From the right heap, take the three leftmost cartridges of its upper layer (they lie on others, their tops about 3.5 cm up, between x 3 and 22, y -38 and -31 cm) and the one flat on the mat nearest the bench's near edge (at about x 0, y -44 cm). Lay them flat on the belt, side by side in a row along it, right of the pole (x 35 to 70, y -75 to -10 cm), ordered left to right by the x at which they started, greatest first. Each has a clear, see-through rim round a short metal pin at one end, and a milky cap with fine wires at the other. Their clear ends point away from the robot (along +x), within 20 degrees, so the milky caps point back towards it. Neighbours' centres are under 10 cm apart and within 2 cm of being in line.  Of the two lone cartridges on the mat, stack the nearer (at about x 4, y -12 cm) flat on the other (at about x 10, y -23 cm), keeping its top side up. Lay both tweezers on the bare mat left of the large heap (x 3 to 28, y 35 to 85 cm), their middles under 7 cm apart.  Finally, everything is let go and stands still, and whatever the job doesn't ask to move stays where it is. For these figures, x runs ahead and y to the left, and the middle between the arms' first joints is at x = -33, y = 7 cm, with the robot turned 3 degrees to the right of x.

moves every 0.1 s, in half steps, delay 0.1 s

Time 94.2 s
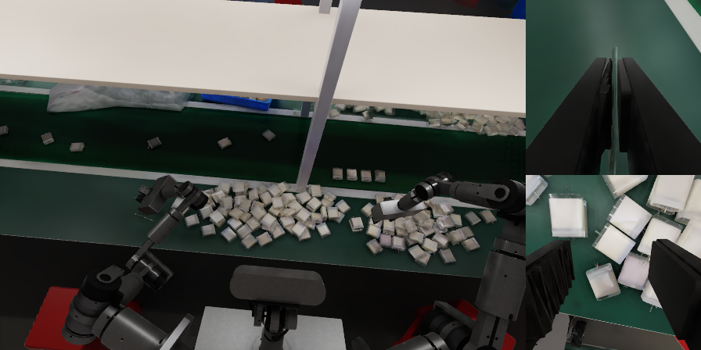C556 R617765380498598519599499516051e641636326 L387773404427564522533505594004e406755335

hold
L498514500
L498526500
L500528498
L500526498
L498526498
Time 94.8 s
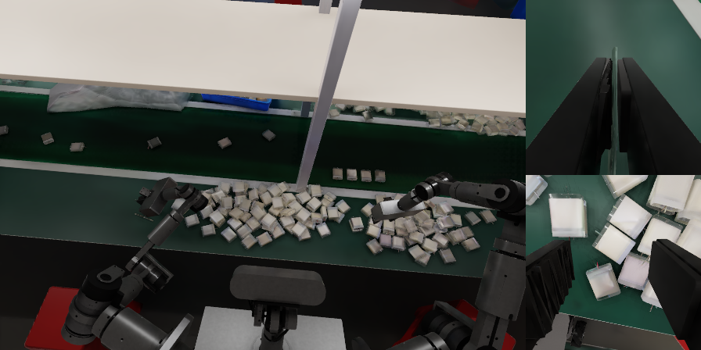C556 R617765380498598519599499516051e641636326 L387778404427564522532505595004e406756333

L500528498
L500520498
L498520498
L498526500
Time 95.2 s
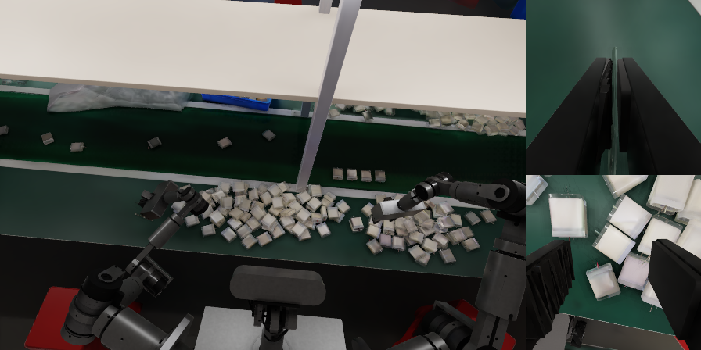C556 R617765380498598519599499516051e641636326 L387783404427564522532504595004e406758331

L500528498
L500528498
L498528498
L500526498
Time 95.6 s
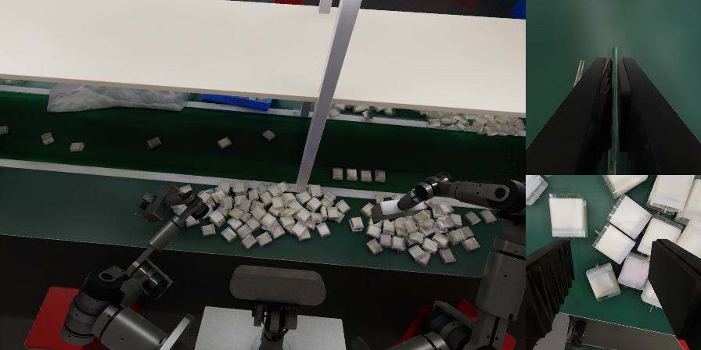C556 R617765380498598519599499516051e641636326 L386789404427564522532504595004e406759330

L500518498
L500508500500500500519
L500502500500500500519
L500498498
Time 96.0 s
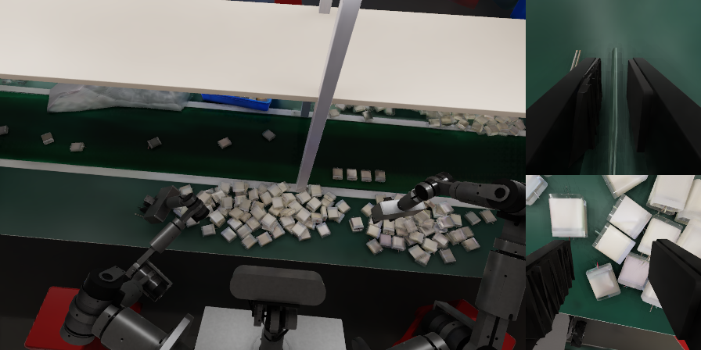C556 R617765380498598519599499516051e641636326 L386791404426564522532504595022e406759329

L500494500
L498470500
L498446500
L500420502502500500532
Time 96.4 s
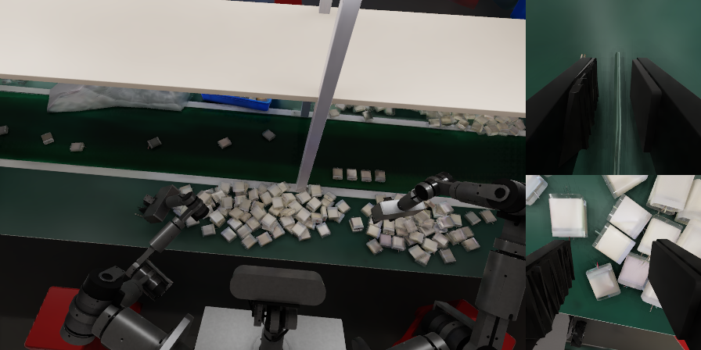C556 R617765380498598519599499516051e641636326 L386786403427564522532505594022e406758331

L500402502502500500532
L500442502502500500506
L500486504
hold
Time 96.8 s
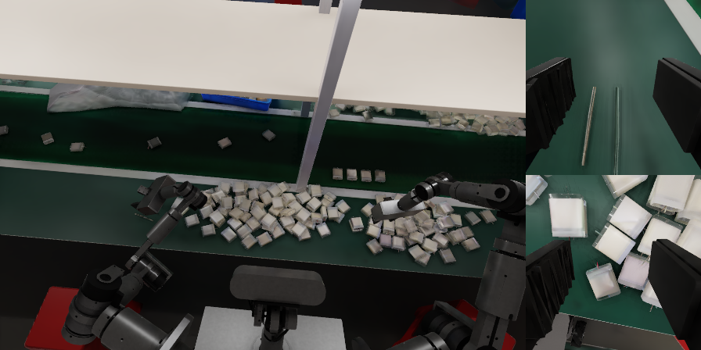C556 R617765380498598519599499516051e641636326 L386773403427564522532504595055e406755335

hold
hold
hold
hold
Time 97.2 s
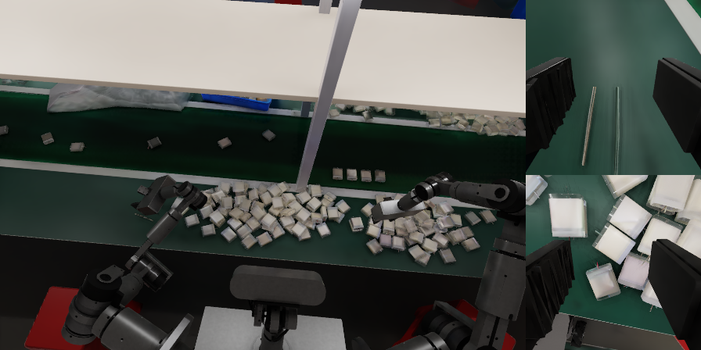C556 R617765380498598519599499516051e641636326 L386773403427564522532504595055e406755335

hold
hold
hold
hold
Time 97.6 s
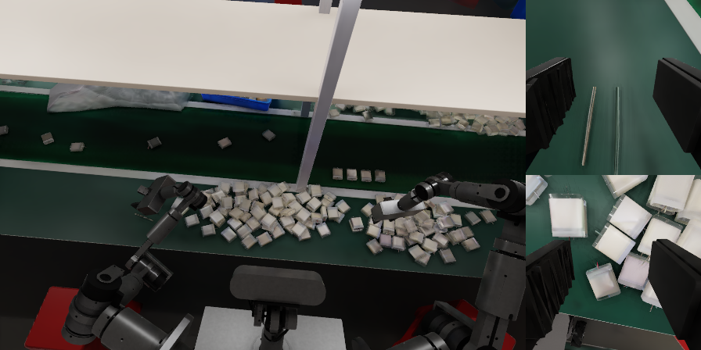C556 R617765380498598519599499516051e641636326 L386773403427564522532504595055e406755335

hold
hold
hold
hold
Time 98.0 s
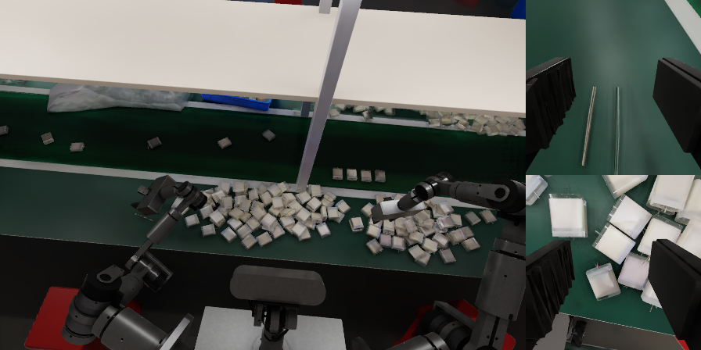C556 R617765380498598519599499516051e641636326 L386773403427564522532504595055e406755335

done
